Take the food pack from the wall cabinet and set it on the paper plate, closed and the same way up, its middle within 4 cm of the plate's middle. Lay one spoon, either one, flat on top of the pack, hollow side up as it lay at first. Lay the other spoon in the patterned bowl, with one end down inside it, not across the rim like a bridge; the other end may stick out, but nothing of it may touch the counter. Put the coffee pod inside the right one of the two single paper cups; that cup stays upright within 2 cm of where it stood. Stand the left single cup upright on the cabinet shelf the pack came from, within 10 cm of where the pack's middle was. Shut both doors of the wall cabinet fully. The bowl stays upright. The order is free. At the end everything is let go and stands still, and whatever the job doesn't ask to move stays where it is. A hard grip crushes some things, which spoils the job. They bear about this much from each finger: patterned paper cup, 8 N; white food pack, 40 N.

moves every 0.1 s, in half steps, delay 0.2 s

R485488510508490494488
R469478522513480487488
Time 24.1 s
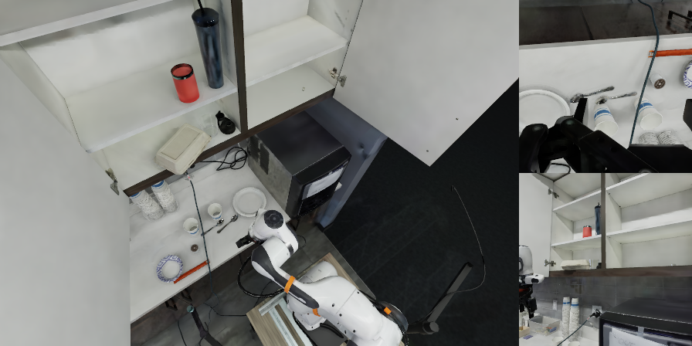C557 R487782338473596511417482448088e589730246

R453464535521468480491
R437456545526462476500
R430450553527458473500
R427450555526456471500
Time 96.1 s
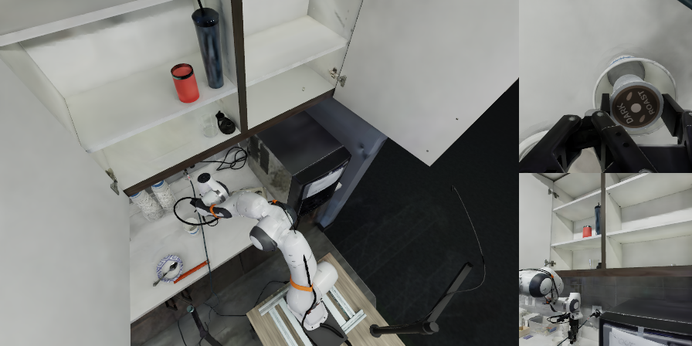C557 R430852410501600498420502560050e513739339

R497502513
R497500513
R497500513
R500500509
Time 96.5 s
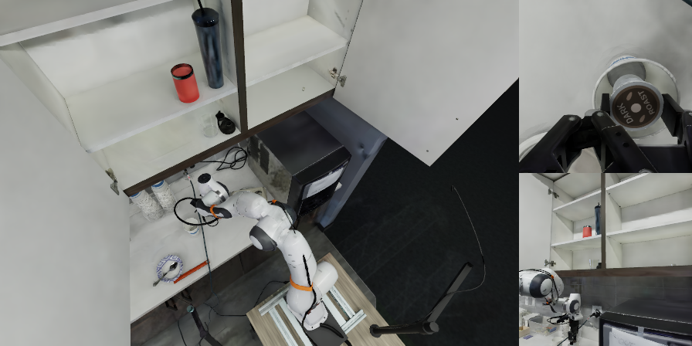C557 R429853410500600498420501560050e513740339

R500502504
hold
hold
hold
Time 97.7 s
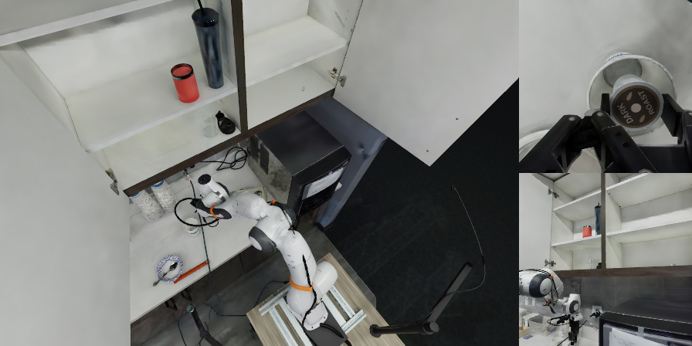C557 R429854411500600500420500560050e512740339

R500518500
R500518500
R500514500
R498510501
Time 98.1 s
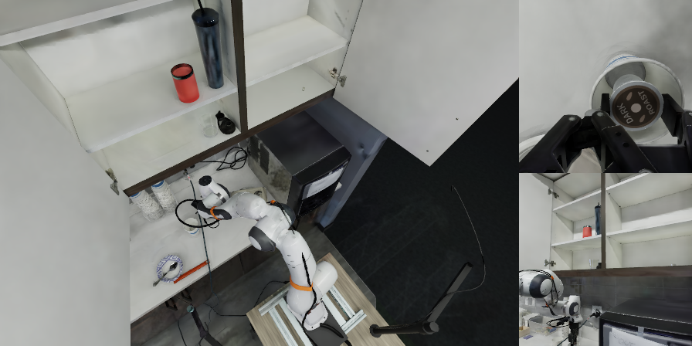C557 R430857411500600500420500560050e512740339

R499506503
hold
hold
hold
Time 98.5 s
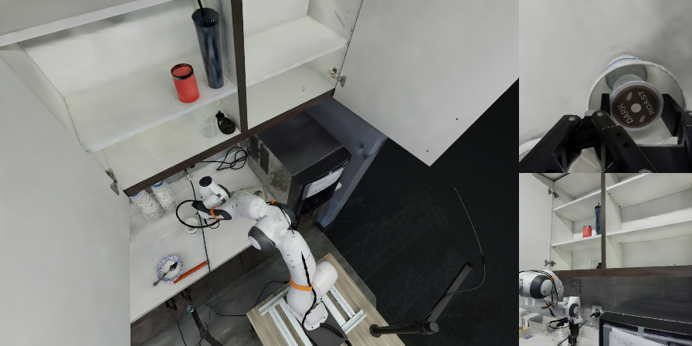C557 R430859411500600500420500560050e512741340

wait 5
R499500503499500498514
hold
hold
R500500500499500498496
hold
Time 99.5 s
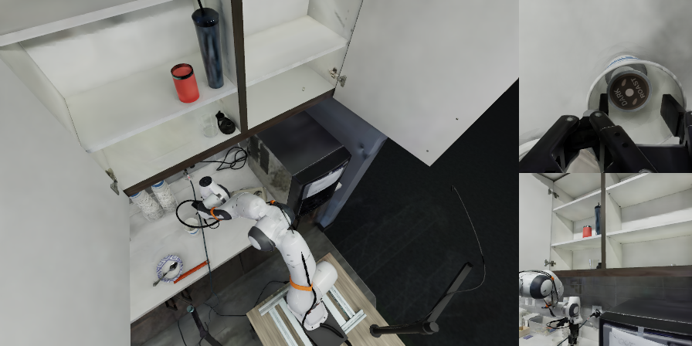C557 R430859411500600500420500560053e512741340

hold
hold
hold
hold
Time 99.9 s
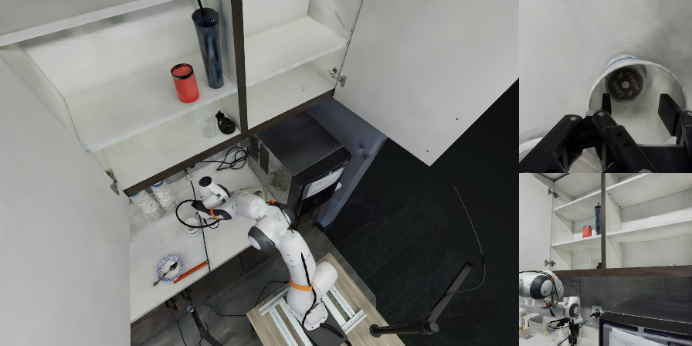C557 R429859411500600500420500560049e511741340

R502496499
hold
hold
hold
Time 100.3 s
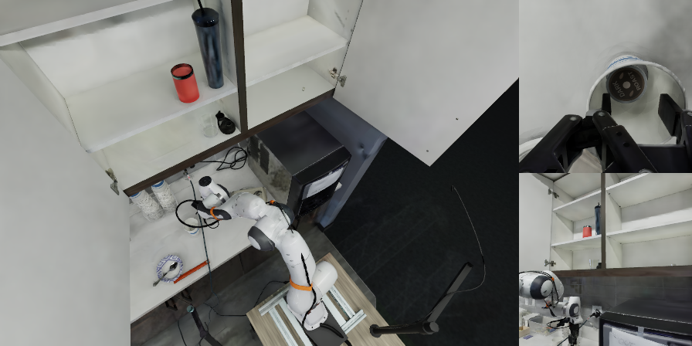C557 R430859411500600500420500560049e511742340

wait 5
R502500499500500500495
R502500499500500500495
R501500497
R501500497
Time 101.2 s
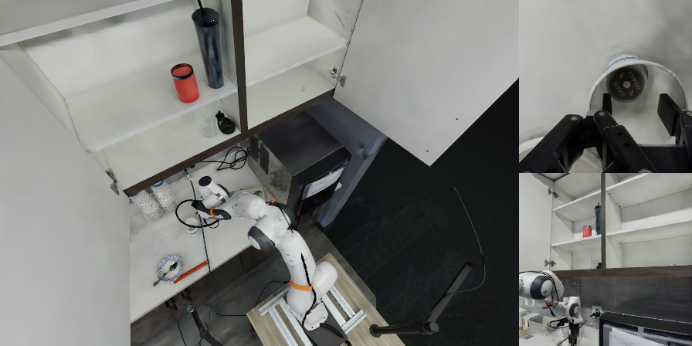C557 R430859411500600500420501560045e511742340

R502500499
R502500499
R501500497
R501500497
R502500499
R502500499
R499474498
R498448496
R488426477509496496540
R477410458517492489540
R465422435528488484540
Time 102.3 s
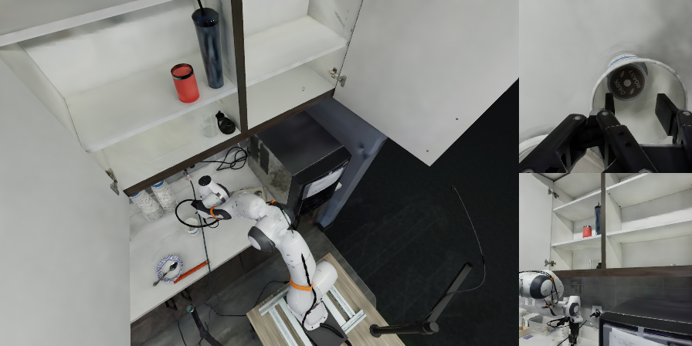C557 R429855411501600500420500560046e511740338

R461444417532486479533
R469468424529488481524
R472480427530488480516
R476482434532488479507
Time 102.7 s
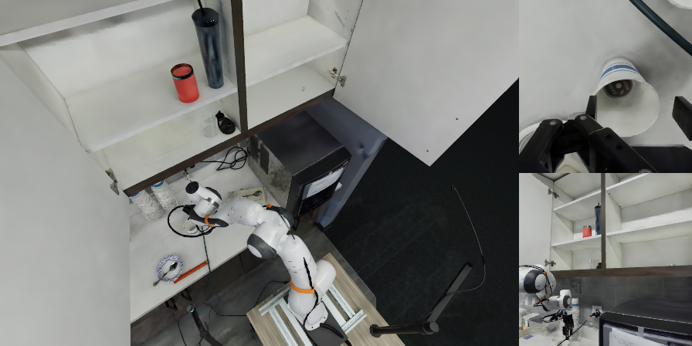C557 R423845403508599513417499555077e509735331

R481484445529488481500
R472486440530488480500
R464488437532486479500
R469492451528488484500
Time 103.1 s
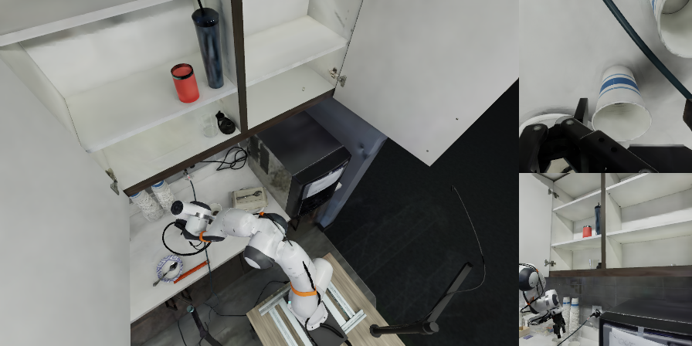C557 R417843392516594529413500550088e505734322

R457504450530488485500
R447518453534488483500
R453524468529490486500
R440540470530488485500
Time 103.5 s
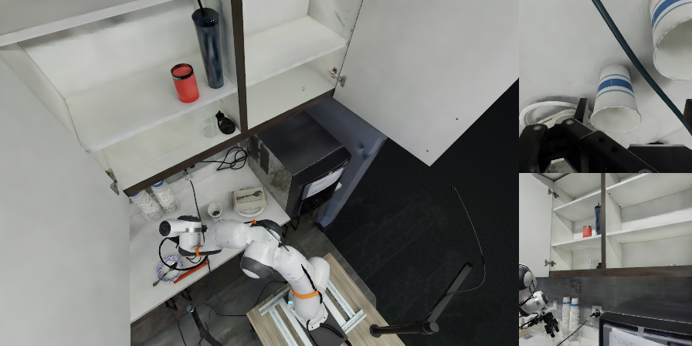C557 R413841382522587545410500544088e500734315

R431550474532488484500
R433548482530490485500
R430556486530490487500
R433558491528492488500
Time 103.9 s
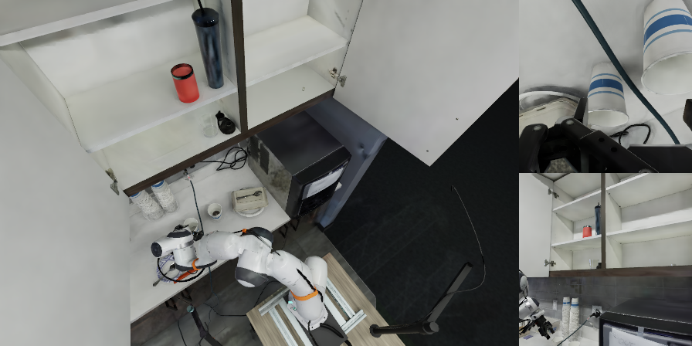C557 R407845376526576559408501539088e493740309

R436556496525492492500
R442552500521494492500
R449542501517494494500
R457536504513494496500
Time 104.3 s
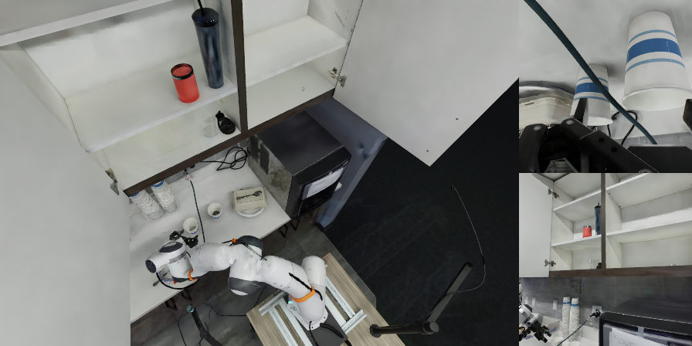C557 R400852373527566570406500535088e485750304

R463530503512496496500
R468526503509496496500
R472526503507496496500
R472526503507496496500
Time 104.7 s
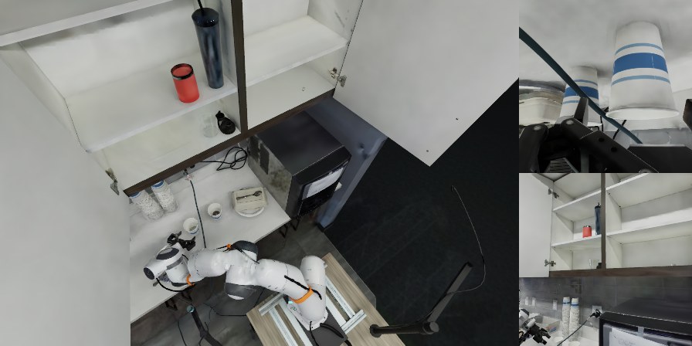C557 R395856372527560575406500534088e481758302

R474526502505496497500
R476526501505498497500
R480522501
R482516500
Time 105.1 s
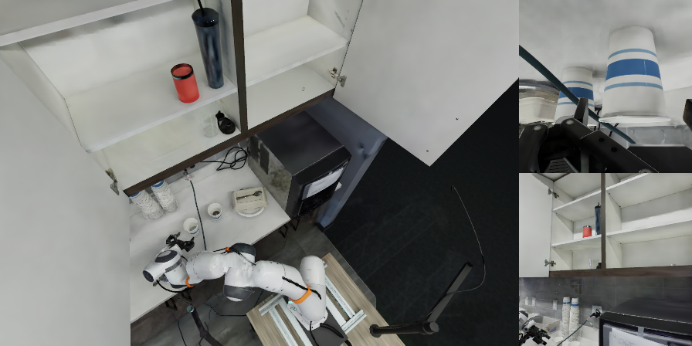C557 R393859372527557577405500533088e479763301

R485514501
R487512502
R489510501
R491512500
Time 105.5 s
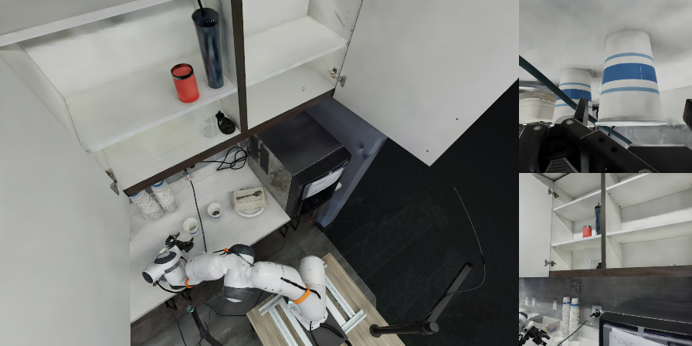C557 R392860372527556578406499533088e478765301

R491510500
R494508501
R496504500
hold
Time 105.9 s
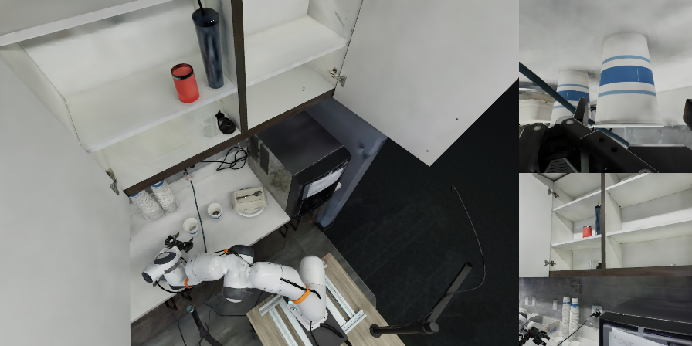C557 R391861372526556578406499533088e478767301

hold
hold
hold
R504500498
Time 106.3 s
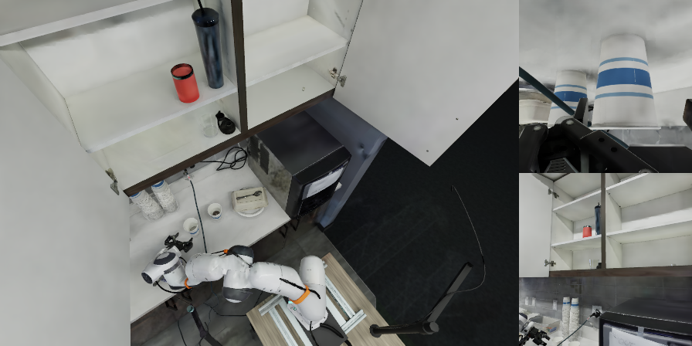C557 R390861373526556579405500532088e478768301

R504502498
R504502498
R504502498
R504502498
R504502498
R504502498
R504500498
hold
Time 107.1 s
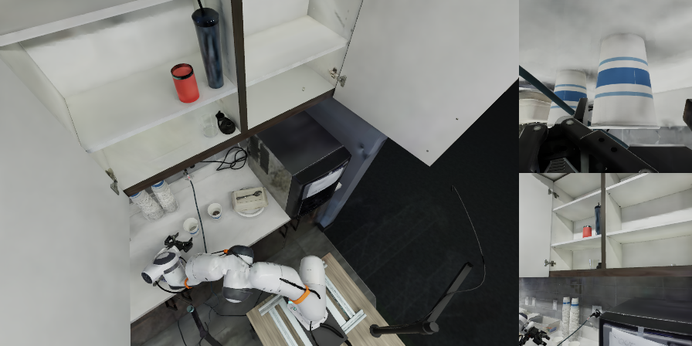C557 R390861372526556579405500532088e478768301

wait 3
R510514520
R515526539
R519534555
R517540565
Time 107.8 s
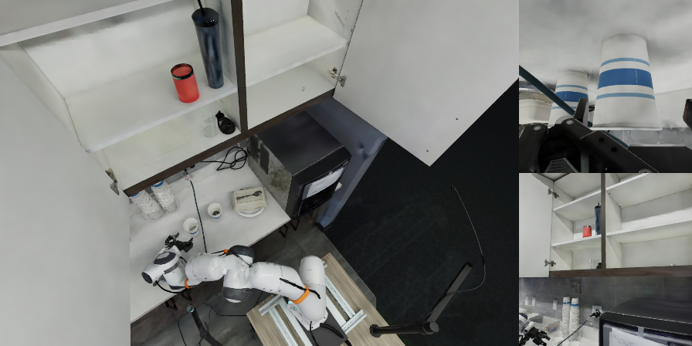C557 R391861373527556578405501533088e478768301

R512538568
R509534567499494503500
R504528561499494503500
R500524554501492502500
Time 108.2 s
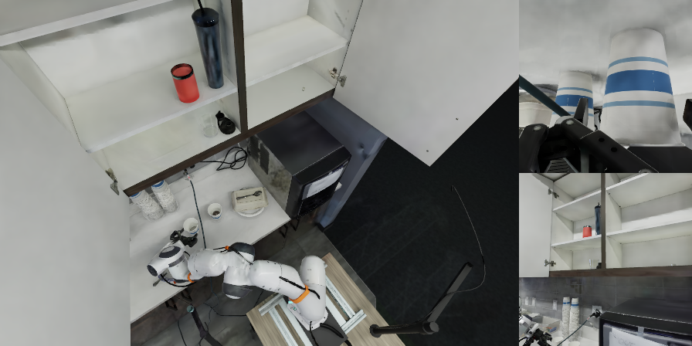C557 R396865382529556578406501535088e478769304

R495518538502492504500
R488514526502492504500
R485510514502492504500
R484508508502492504500
